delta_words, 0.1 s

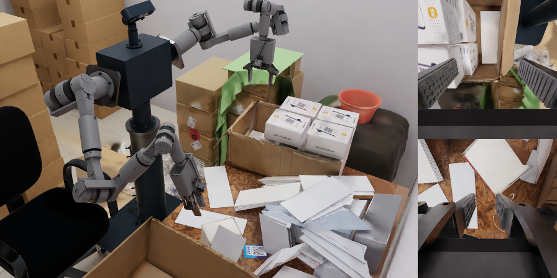R -32 917 935, 27 96 2, -34 12 -93, 31. L 219 747 1516, 1 100 0, -88 1 47, 81. Camera 1091, 0 56 83, 100 0 0

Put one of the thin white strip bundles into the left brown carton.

R right 41 down 29 away 38 tipnear 1 ccw 3 tipright 3 open 3 L right 0 tipaway 0
